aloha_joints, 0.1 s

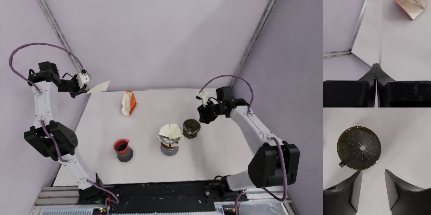R joints 3 84 72 -45 -24 -33, 343 -233 170, 47 43 -77, 69 -72 2, 40. L joints 22 112 126 -71 39 84, 457 413 288, 64 -43 -64, -77 -42 -49, 0. Camera -118 1 808, 65 0 -76, -2 -100 -1
[0.387, 1.957, 2.195, -1.234, 0.688, 1.460, 0.00, 0.058, 1.466, 1.252, -0.792, -0.413, -0.584, 0.47]

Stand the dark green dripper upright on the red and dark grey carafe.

[0.387, 1.957, 2.195, -1.234, 0.688, 1.460, 0.00, 0.061, 1.468, 1.239, -0.791, -0.426, -0.587, 0.46]
